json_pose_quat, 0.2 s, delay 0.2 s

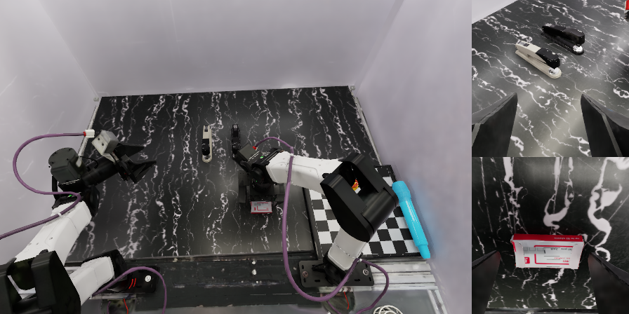R 221 -108 26, 20 0 -98, -1 -100 0, 86. L 304 227 204, 65 -75 -8, -75 -66 2, 64. Camera -129 -37 835, 55 0 -84, -3 -100 -2
{"right": {"position": [0.221, -0.108, 0.026], "rotation": [0.000, -0.995, 0.006, -0.100], "gripper": 0.086}, "left": {"position": [0.304, 0.227, 0.204], "rotation": [0.285, 0.672, -0.299, 0.615], "gripper": 0.064}}

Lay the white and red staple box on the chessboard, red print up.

{"right": {"position": [0.217, -0.109, 0.048], "rotation": [0.006, -0.988, -0.122, -0.095]}, "left": {"gripper": 0.065}}
